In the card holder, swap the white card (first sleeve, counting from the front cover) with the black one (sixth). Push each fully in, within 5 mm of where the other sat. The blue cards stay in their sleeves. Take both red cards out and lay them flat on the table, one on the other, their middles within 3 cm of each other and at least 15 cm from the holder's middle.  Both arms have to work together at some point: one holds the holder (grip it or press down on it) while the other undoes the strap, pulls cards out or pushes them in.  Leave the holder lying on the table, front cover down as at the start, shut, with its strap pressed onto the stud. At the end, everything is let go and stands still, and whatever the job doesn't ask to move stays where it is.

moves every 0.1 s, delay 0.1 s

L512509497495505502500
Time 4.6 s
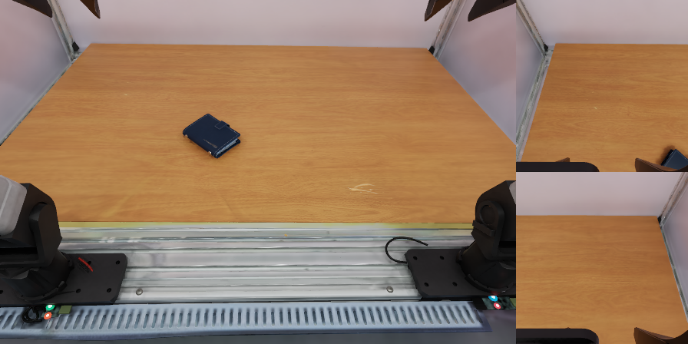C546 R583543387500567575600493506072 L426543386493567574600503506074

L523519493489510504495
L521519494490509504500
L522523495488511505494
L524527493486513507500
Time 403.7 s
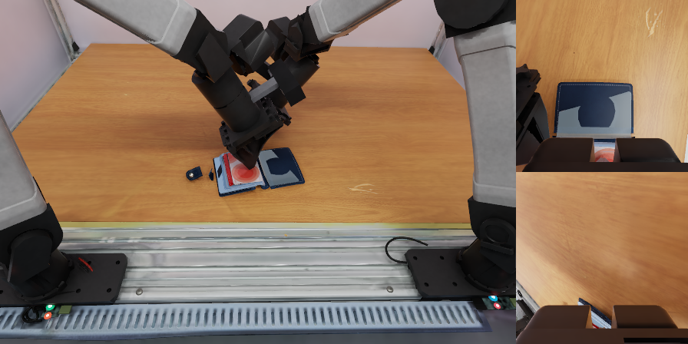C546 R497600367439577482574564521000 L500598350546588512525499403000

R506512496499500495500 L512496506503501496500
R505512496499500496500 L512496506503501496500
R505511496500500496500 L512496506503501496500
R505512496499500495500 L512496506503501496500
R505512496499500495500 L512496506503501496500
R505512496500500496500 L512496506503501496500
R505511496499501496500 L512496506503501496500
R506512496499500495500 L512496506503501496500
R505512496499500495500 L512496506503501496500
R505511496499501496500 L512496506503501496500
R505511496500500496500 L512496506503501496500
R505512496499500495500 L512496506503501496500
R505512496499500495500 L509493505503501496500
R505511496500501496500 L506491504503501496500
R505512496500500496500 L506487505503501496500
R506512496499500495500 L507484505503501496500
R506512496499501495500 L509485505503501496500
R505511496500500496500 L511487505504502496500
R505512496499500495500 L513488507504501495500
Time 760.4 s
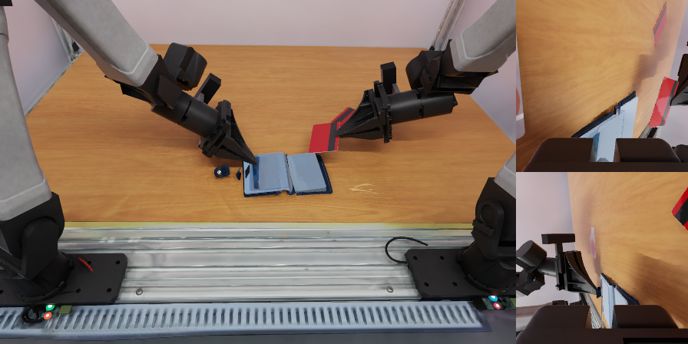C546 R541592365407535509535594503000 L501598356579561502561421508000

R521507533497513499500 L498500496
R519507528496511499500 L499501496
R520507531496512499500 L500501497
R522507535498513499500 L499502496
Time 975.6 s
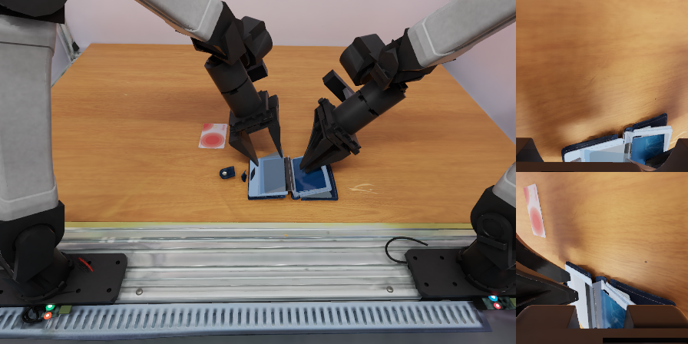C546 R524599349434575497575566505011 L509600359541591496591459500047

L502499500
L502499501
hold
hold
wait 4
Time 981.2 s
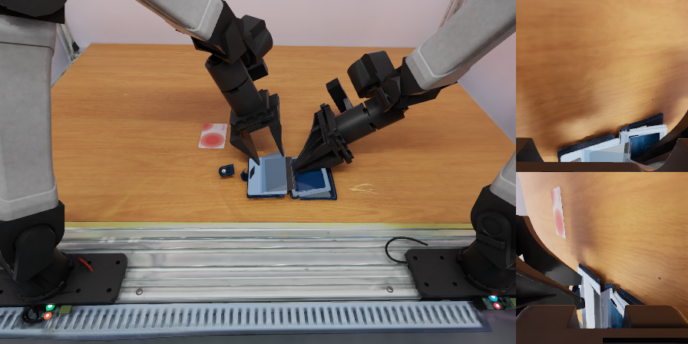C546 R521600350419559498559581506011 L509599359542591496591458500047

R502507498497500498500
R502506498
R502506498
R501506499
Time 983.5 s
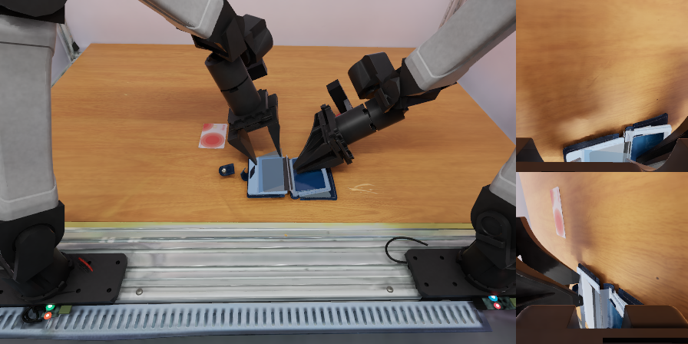C546 R521601350419558497558581504011 L508599359539592496592461500047

R502506499499500497500 L498501500
R501506499 L498501500
R501506499 L498501500
R501506499
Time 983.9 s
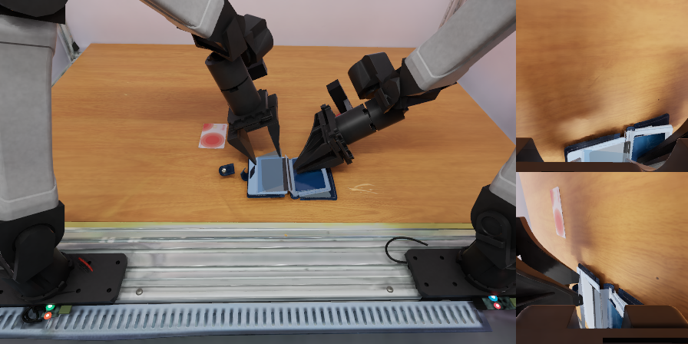C546 R521601350419558497558581504011 L508599359538592496593462500047

R502506499500500497500
R502506499500500497500
R502506499499500497500
R502506499499500497500
R501506499
R501506499
R501506499
R501504500500500497500
R501503500501500498500
R500501501
R501499501502500498500
R500497501502500499500
R499494501502500500500
R498495501
R497495501
R496496501
R495497501
R495497501
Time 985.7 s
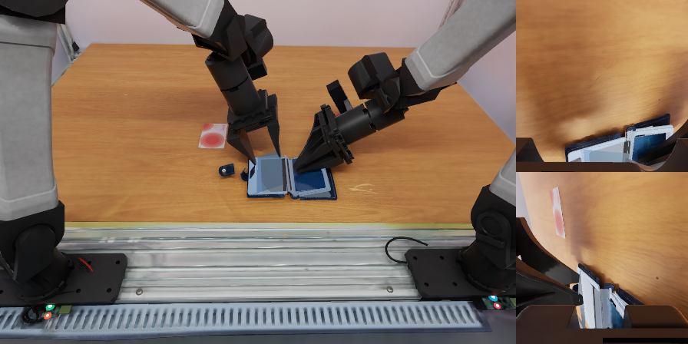C546 R521600350419558497558581504011 L507599359538593496593462500047

R495497500
R495497501
R495497500
R496497501
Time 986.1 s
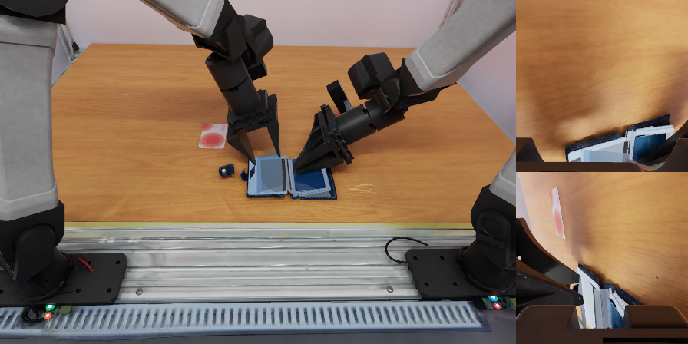C546 R521600350419558497558581503011 L507600359537593496593463500047

R496497501
R496497501
R496497501
R496497501
R497497501
R497497502
R497496502
R497496502
R498496502
R498496502
R497497502 L501500500
R496497502 L503500500500500499500
R495497502 L504500500
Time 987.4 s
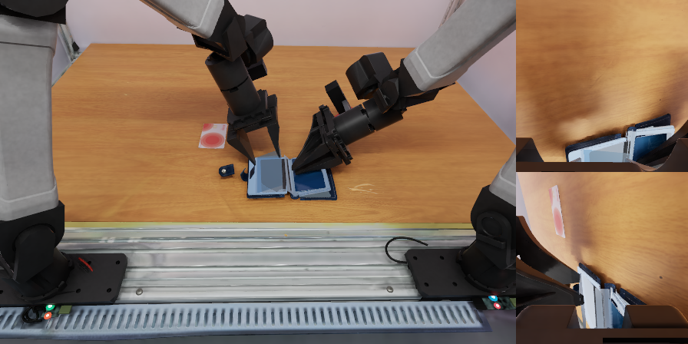C546 R520601350419558496558581504011 L507600359537593496593463500047

R495497503 L505500500500500498500
R495498503 L505500500
R495498504 L505500499
R496497504 L505500499
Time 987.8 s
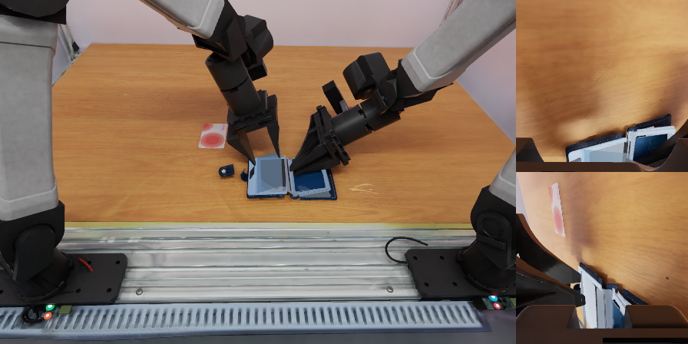C546 R519601349419559496559581504011 L507600359537593496593463500047

R497497504 L505500499
R498497504 L505500499
R498497504 L504500499
R498497504 L502500500
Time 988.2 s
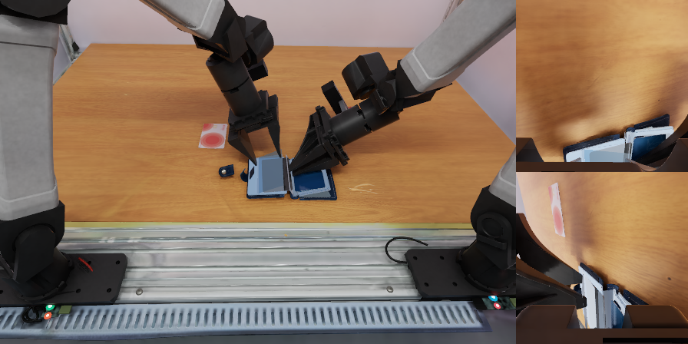C546 R519601349420559496559581504011 L508600359538592495592462500047

R498497504 L501500500
R499497504
R499498504
R499498504
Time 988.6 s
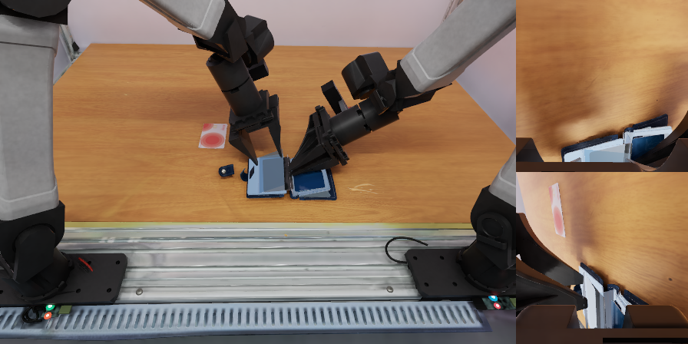C546 R519601349420559497559581504011 L508600359539592496592461500047

R499498503
R499498503
R499498503
R499498503
R499498503
R499498502
R499498502
R499498502
R499498502
R499498502
R500498502
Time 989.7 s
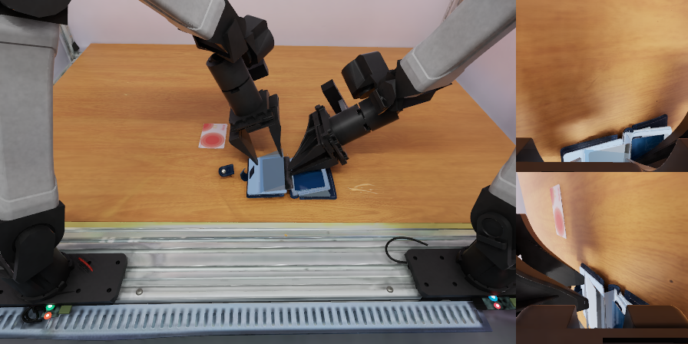C546 R518601350419559497559581505011 L508600360539592496592461500047

hold
hold
hold
hold
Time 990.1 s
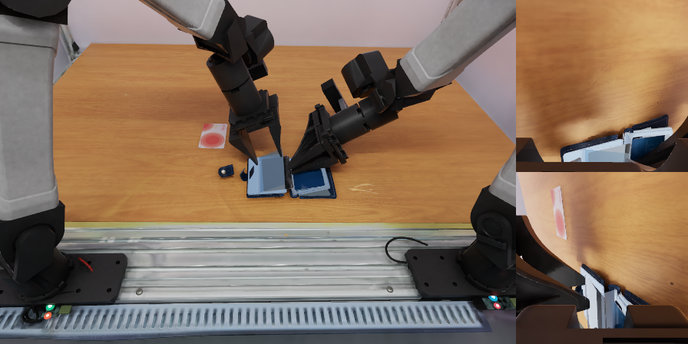C546 R518601350420559498559580505011 L508600360538592497592462501047

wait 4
R500501499
R500502499
R500504498
R501505498
R501505498
R501504498
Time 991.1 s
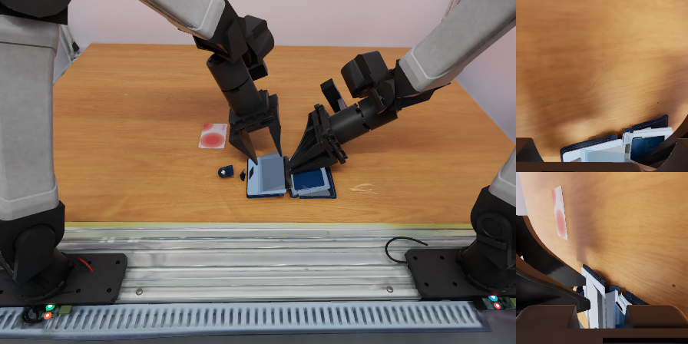C546 R518601350419559497558581505011 L508600360538592497592462501047

R501504498
R502504498
R502504498
R502504498
R502504498
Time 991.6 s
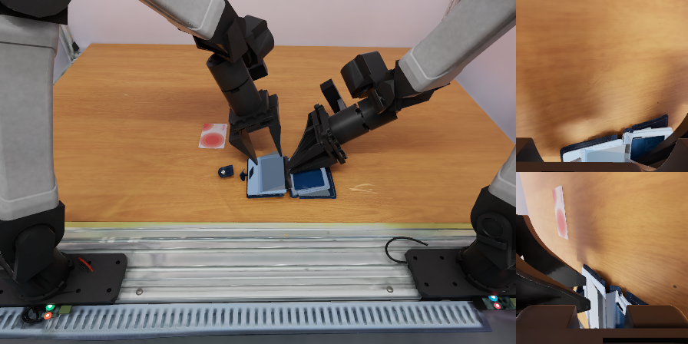C546 R518601350419558497558581506011 L508600360538592497592462501047

R502504498
R502504498
R502504498
R502504498
R502504498
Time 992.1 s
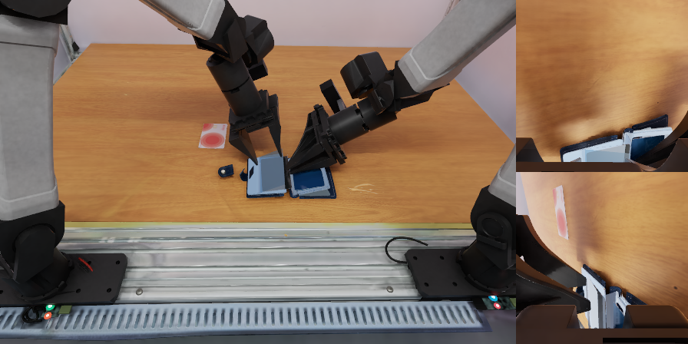C546 R518601350419558497558581506011 L508600360538592496592462501047

R502503498
R502503498
R502503498
R502503498
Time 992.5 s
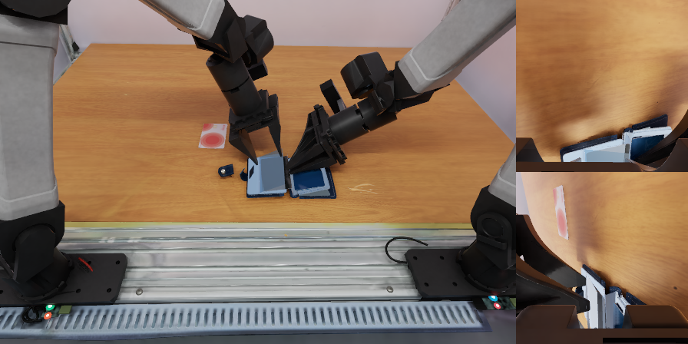C546 R518601350418558497558581506011 L508600360539592496592461501047

R502503498
R502503498
R502502499
R501502498
R501502499
R501502498
R501502498
R501501499
R501501499
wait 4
R500502499
R499502500
R498503499
R497503499
R498503499
R498503500
R498503500
R498503500
R499504500
R500505500
R500507500
R501508499
R501508499
R501508500
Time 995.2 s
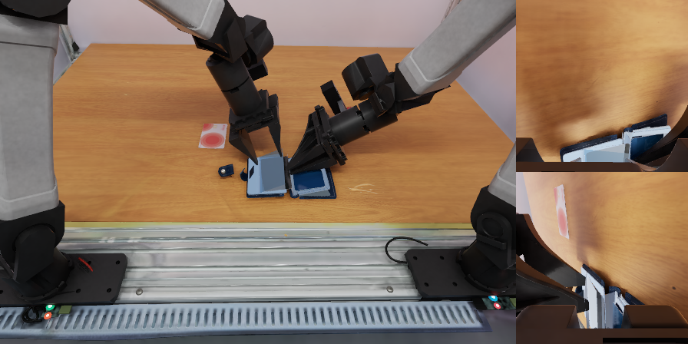C546 R518601350418557497556582506011 L508600360539592496592461501047

R501508500
R500508499
R500508499
R500508499
R501508500
R501508500
R501508500
R500508499
R500508499
R501508500
R501508500500501498496
R500508500
R500506500
